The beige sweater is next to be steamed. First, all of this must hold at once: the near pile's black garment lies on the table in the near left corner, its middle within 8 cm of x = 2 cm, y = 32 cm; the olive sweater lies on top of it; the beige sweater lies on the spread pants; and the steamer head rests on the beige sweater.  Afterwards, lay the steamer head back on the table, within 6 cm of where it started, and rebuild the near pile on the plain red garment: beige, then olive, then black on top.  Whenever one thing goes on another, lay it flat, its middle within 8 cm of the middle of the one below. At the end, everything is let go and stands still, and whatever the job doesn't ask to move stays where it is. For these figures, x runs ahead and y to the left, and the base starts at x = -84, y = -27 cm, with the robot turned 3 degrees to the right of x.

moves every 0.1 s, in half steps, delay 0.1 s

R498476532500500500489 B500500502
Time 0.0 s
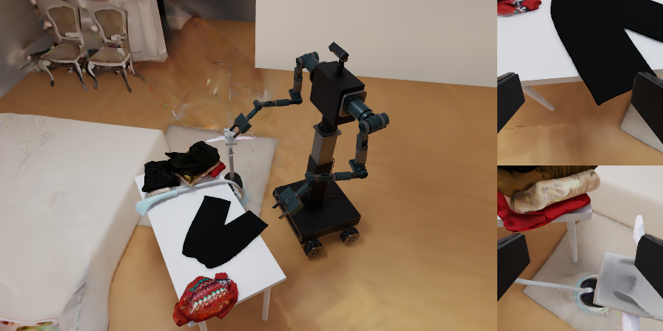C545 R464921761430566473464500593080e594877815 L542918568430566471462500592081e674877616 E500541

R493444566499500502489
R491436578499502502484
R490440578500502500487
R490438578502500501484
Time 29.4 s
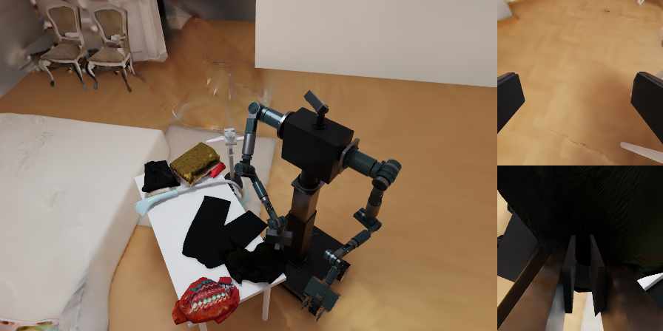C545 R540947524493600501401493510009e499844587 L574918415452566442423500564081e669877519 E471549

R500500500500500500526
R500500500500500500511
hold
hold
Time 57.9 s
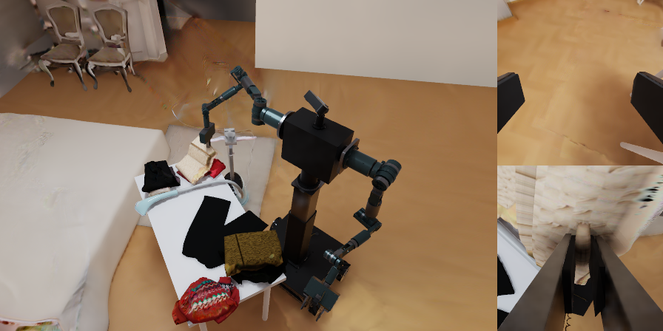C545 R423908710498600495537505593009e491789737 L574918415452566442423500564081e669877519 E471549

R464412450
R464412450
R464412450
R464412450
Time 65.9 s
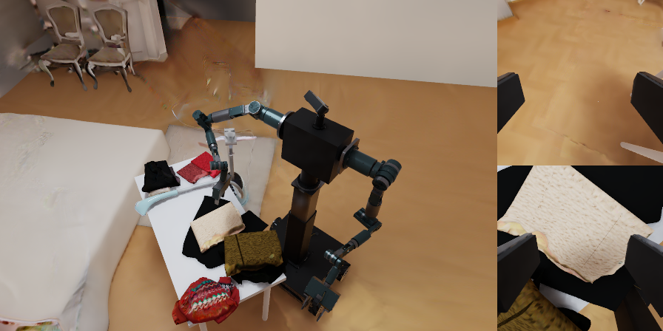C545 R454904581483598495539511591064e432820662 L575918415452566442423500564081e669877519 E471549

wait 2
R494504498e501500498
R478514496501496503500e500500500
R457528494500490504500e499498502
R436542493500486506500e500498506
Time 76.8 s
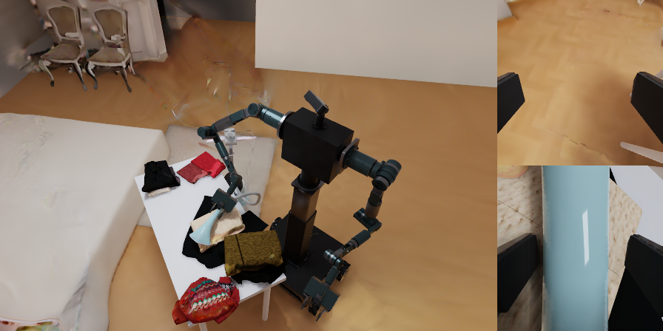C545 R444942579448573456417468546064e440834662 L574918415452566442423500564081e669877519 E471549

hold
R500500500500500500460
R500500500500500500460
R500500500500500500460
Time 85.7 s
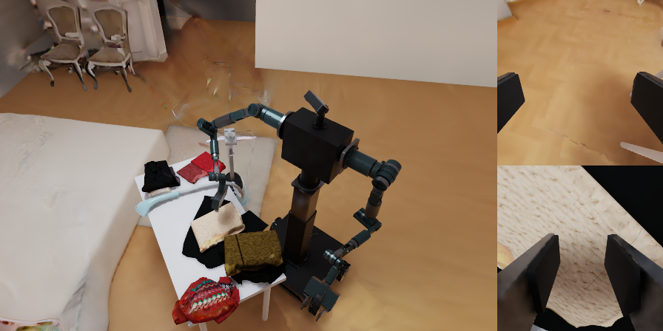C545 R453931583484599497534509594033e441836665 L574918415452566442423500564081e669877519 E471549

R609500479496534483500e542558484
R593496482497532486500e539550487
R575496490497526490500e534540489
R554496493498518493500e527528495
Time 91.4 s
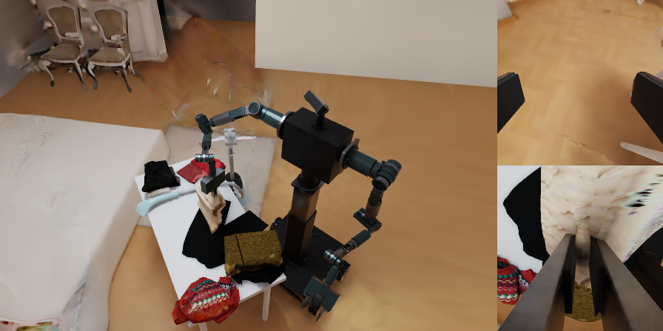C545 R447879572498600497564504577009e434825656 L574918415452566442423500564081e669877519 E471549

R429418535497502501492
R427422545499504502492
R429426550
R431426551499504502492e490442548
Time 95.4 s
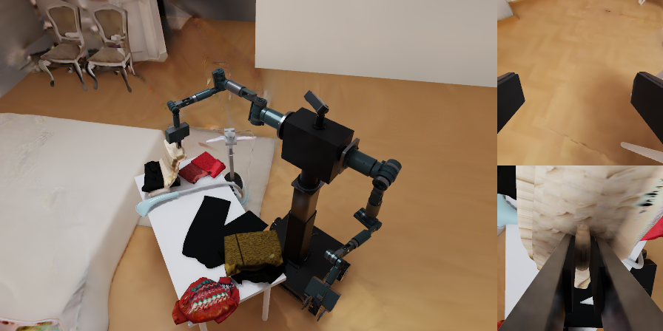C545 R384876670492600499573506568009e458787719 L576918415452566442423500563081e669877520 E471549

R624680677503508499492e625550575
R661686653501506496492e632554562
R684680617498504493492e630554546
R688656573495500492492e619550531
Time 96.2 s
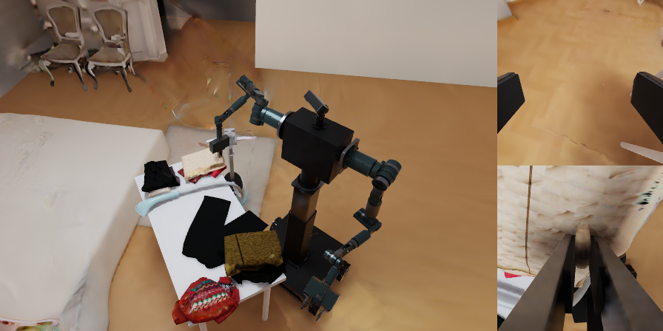C545 R445939714497600498576504565009e503806738 L574918415452566442423500564081e669877519 E471549

R506504500
hold
hold
hold
R501500498500500500526
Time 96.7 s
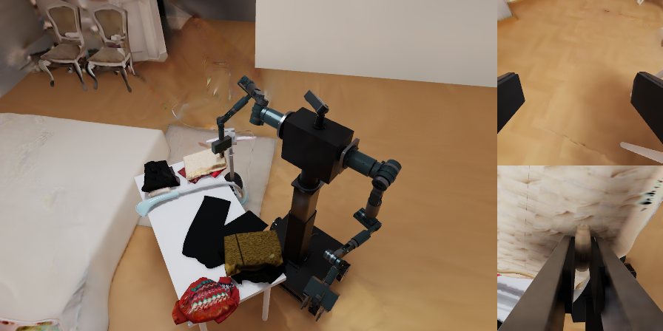C545 R447940714496600497576504565009e505806739 L574918415452566442423500564081e669877519 E471549

R501500498500500500526
R500500500500500500512
hold
hold
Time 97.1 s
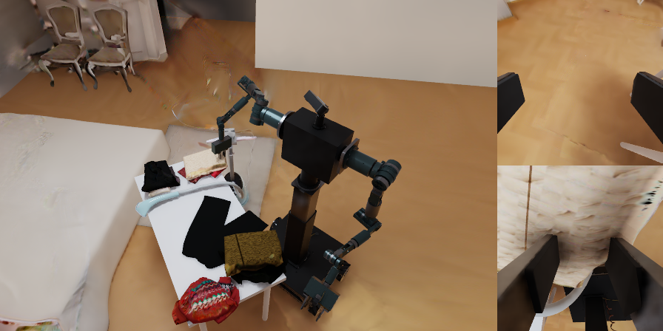C545 R447940714496600497576504565034e505806739 L574918415452566442423500564081e669877519 E471549

hold
R497456497
R492410493502498501500
R469410473507486503500
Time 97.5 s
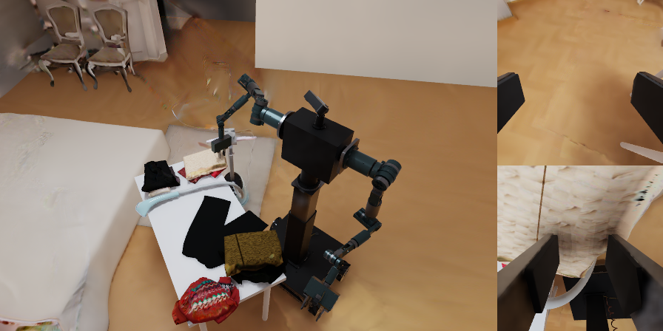C545 R446933713496600497576505565034e504802739 L574918415452566442423500564081e669877519 E471549

R451430454510478502500
R439438442511476504500
R434440438511476506500
R435440435511474504500
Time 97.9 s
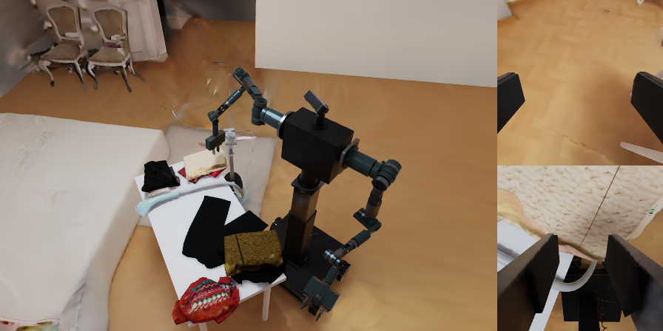C545 R436917703494600504565501576034e494791738 L574918415452566442423500564081e669877519 E471549

R434442436511474504500
R435442435511476504500
R435442435511476504500
R433442434511474504500
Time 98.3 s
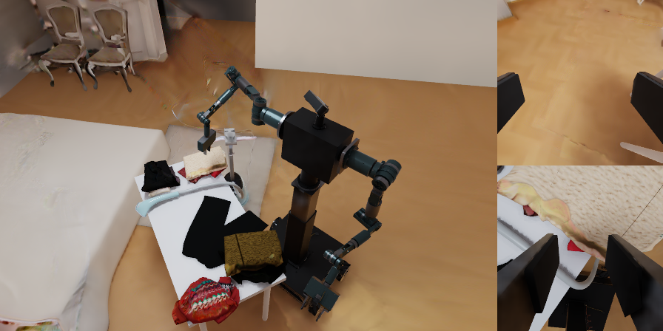C545 R422905689490599511550495586034e479788733 L574918415452566442423500564081e669877519 E471549

R431440433511474504500
R432440431509476505500
R433442434509476505500
R435442434511474504500
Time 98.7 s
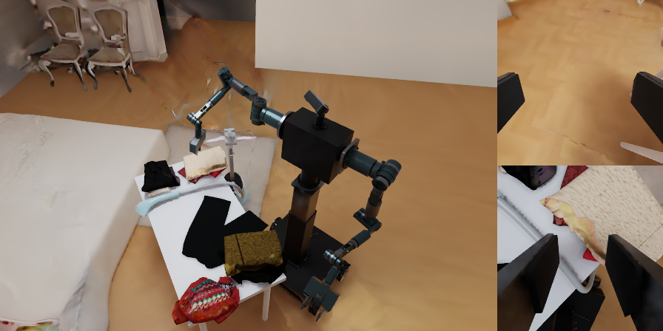C545 R408892675484597517533489594034e465786726 L574918415452566442423500564081e669877519 E471549

R434440432511474504500
R434440432511476504500
R436440433511476504500
R436442433511474504500
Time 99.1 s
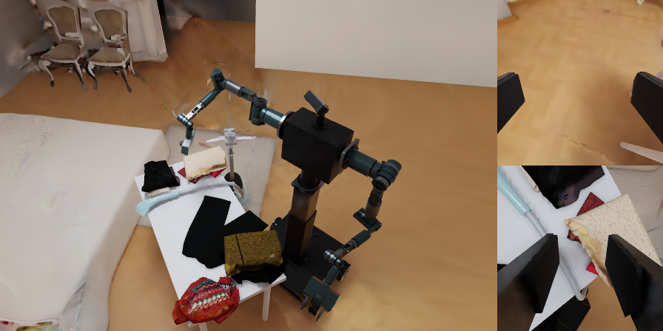C545 R394879662478595523516481597034e452784715 L574918415452566442423500564081e669877519 E471549

R433442434510474506500
R435440435510476506500
R438440433511476504500
R436440433511476504500
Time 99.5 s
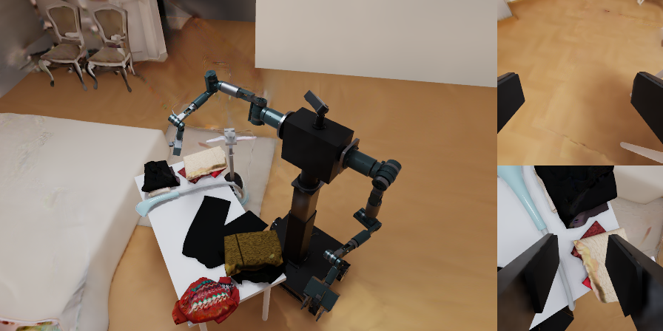C545 R380866648470592526498472596034e442781702 L574918415452566442423500564081e669877519 E471549

R436440433511476504500
R463466458506486502500
R492494488
hold
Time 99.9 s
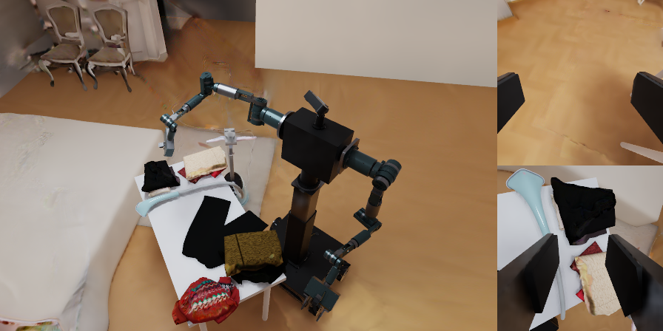C545 R369856636464590526486467593034e436777691 L575918415452566442423500564081e669877519 E471549

hold
hold
R500500496e499500497
R500502477502494501500e492498482
R502508449506488500500e482496459
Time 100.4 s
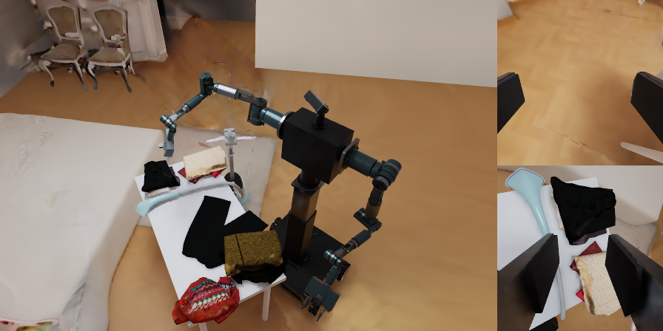C545 R369856636464589527485466593034e435777689 L575918415452566442423500563081e669877519 E471549

R506512423510484502500e474498434
R513522398512478502500e470502416
R526532375513474501500e470506399
R542544356511470498500e473516380
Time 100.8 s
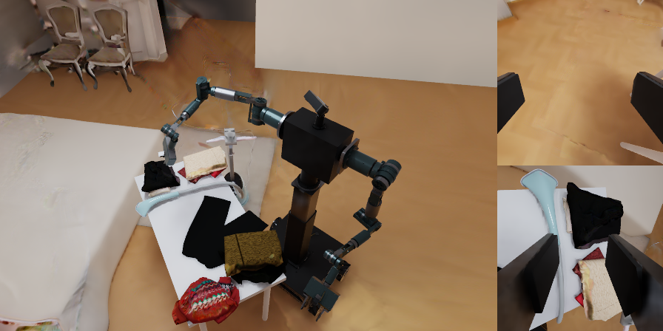C545 R371860618460587528473459587034e430777675 L574918415452566442423500564081e669877519 E471549

R564558338511466498500e480526366
R592574327512464496500e490540353
R621588323511460494500e505554348
R655602324509458488500e521566343
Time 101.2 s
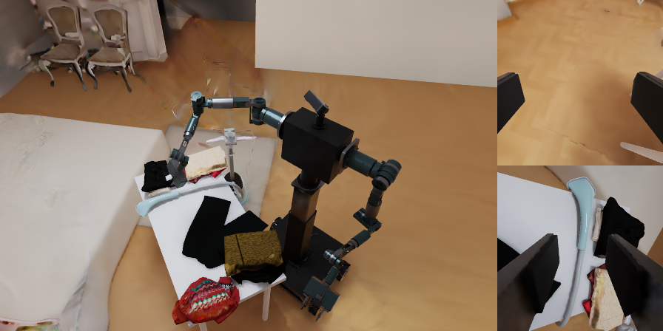C545 R387873583454585525452453574034e427784646 L574918415452566442423500564081e669877519 E471549

R687610329508458486500e540576344
R715608340506460485500e560584349
R742604359503460480500e577588360
R761596381502462477500e592588377
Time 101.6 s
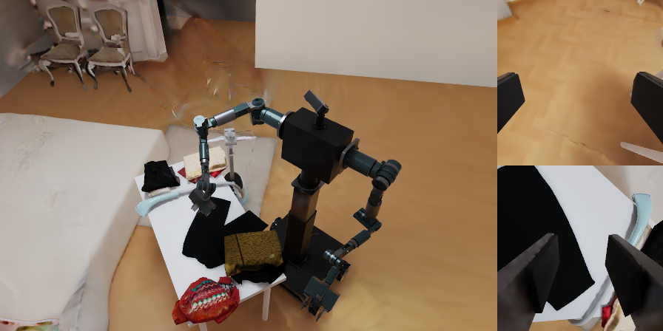C545 R428895548457589515427456553034e437800614 L574918415452566442423500564081e669877519 E471549

R771582407500464477500e604584390
R773566431500468477500e610578409
R765548451500470477500e615568424
R751530470499474476500e611558440
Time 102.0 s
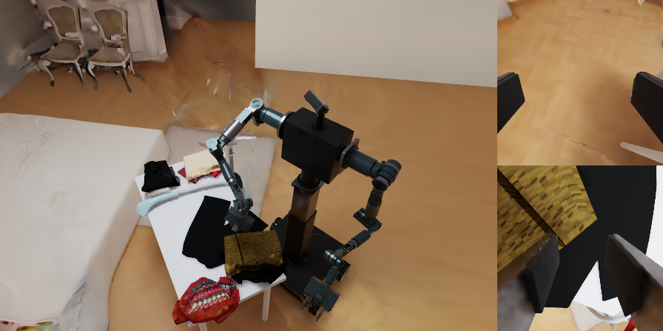C545 R484912530470595507410470532034e458817592 L574918415452566442423500564081e669877519 E471549

R729514483499478476500e603548454
R693504493499482480500e590536466
R658496501499486485500e578526474
R614494503501490487500e555518485
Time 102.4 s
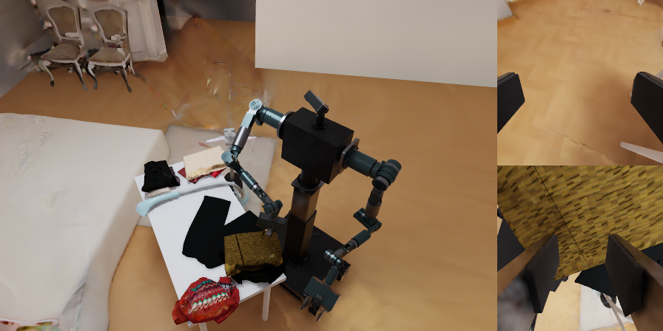C545 R530914526485599502403485518034e479826583 L574918415452566442423500564081e669877519 E471549

R566494502499494491500e531508492
R523498500e510502497
hold
hold
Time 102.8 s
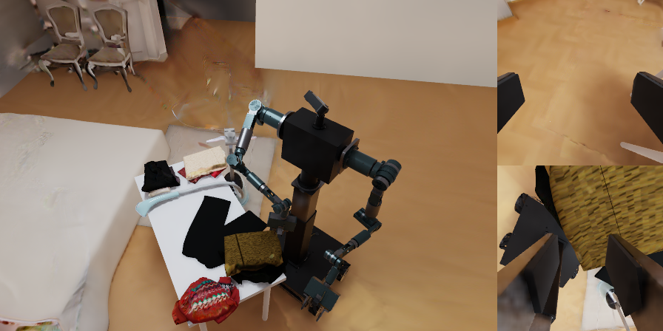C545 R542913526490599501402489514034e486829581 L574918415452566442423500564081e669877519 E471549

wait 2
R500538494e514522508
R499614491500498500500e542564525
R499630504502498501500e546570531
R503566514e524534516
R506514507
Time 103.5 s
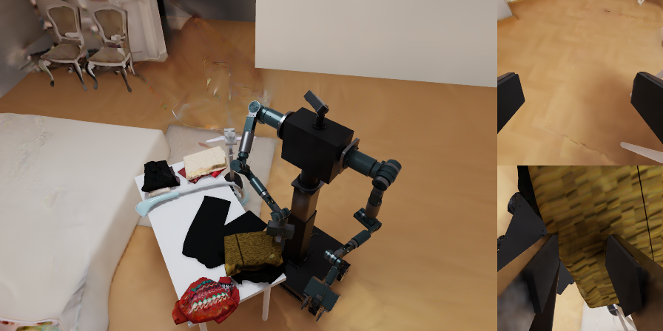C545 R541932526489599502402489513034e492838585 L575918415452566442423500564081e669877519 E471549

hold
hold
hold
R500504500
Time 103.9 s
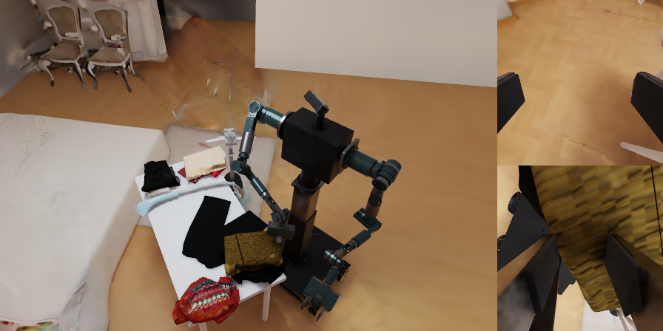C545 R541933526489599502402489513034e493839585 L575918415452566442423500564081e669877519 E471549

R500508500
R500506500
R499506502
R500508500e506516511
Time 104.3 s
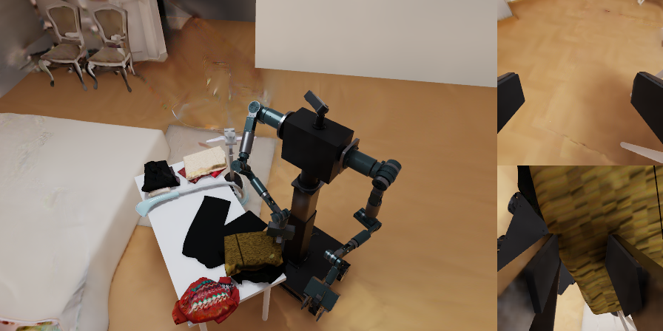C545 R541934526489599502402489514034e493839585 L575918415452566442423500564081e669877519 E471549

R500508500e506518511
R506506502
R502508501
R500508500
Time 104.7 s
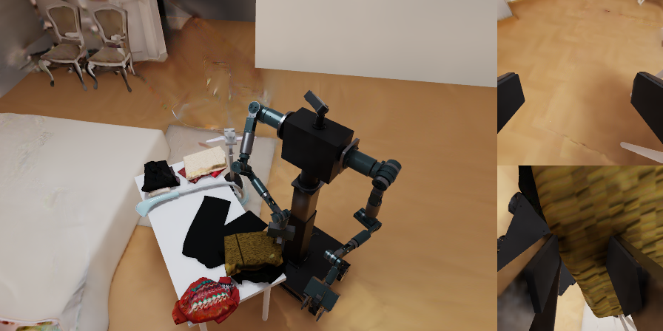C545 R542935526489599501401489513034e494841586 L575918415452566442423500564081e669877519 E471549

R500500500
R500500500
hold
hold
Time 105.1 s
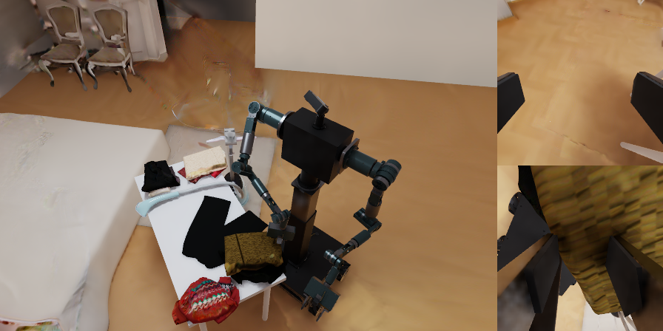C545 R542936526490599501401490514034e495841586 L575918415452566442423500564081e669877519 E471549

R500500500500500500466
R500500500500500500466
R500502500500500500488
R500502500500500500492
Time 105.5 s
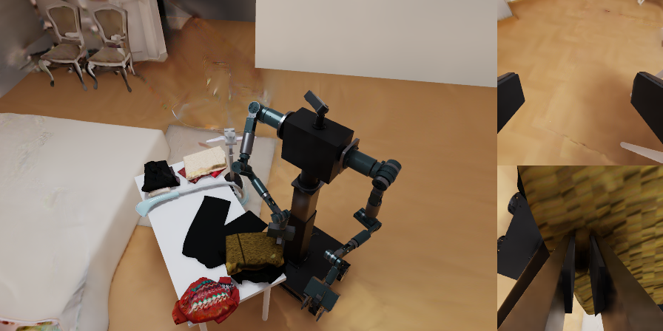C545 R542936526489599501401489513009e494841586 L575918415452566442423500564081e669877519 E471549

R500500500500500500492
R500500500500500500492
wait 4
R493454502
R489406502
R478392500
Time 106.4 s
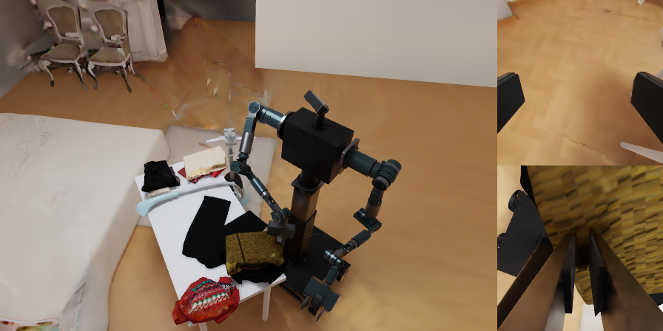C545 R541929527489599502401489513009e491840586 L575918415452566442423500564081e669877519 E471549

R465398502500502500492
R452406503498504499492
R437412508497506501492
R428416509499508502492
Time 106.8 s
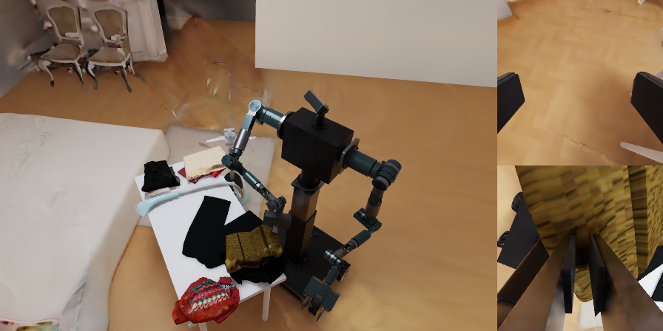C545 R533908528490599502402490514009e479832586 L575918415452566442423500564081e669877519 E471549

R424420509500508500492e439474519
R424420509498508499492e442474523
R425422510498506499492
R425422510499506502492
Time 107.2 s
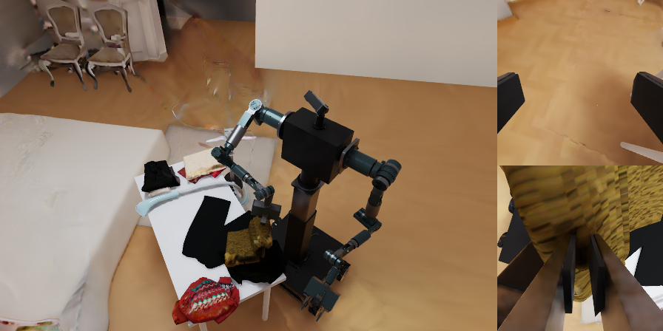C545 R518890531490599503403490520009e466826590 L575918415452566442423500564081e669877519 E471549

R425420510499508502492
R425420512498506499492
R424420514498506499492
R423424522
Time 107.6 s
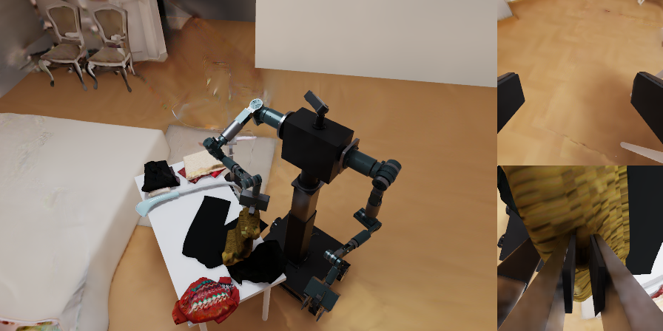C545 R502873534490599503404490524009e455818595 L575918415452566442423500564081e669877519 E471549

R422426530
R426430538
R427434545
R426434547499498502492
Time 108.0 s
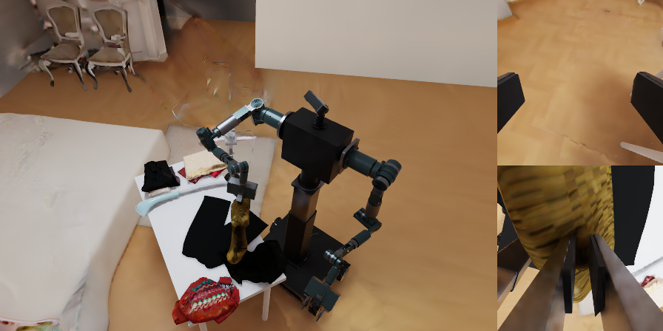C545 R486857542490599503404490525009e444809604 L575918415452566442423500564081e669877519 E471549

R426434549
R423434550499498502492
R426436549
R458464527
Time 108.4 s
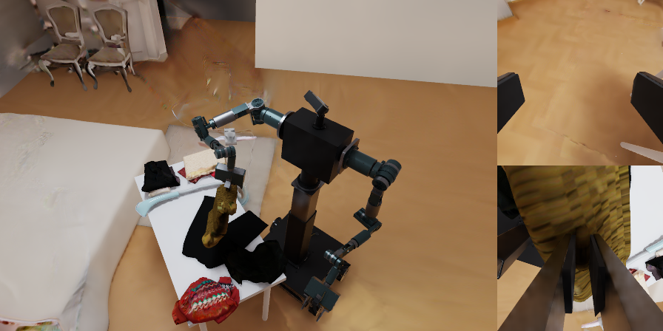C545 R470843552489599503403489523009e435802615 L575918415452566442423500564081e669877519 E471549

R488490504
hold
hold
hold
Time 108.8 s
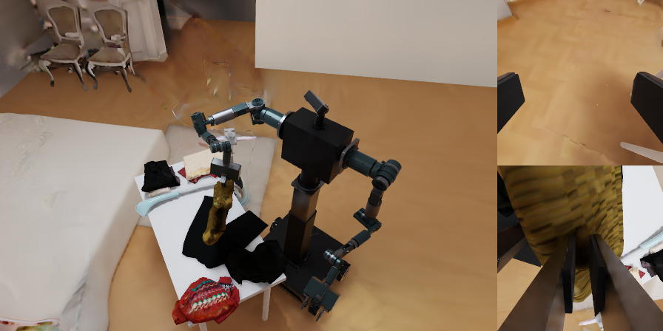C545 R466840555489599504404488524009e433800620 L574918415452566442423500564081e669877519 E471549

R495500502e498500506
R483500506500498500492e492494516
R463502514501496503492e487486529
R441502525504496506492e484480543
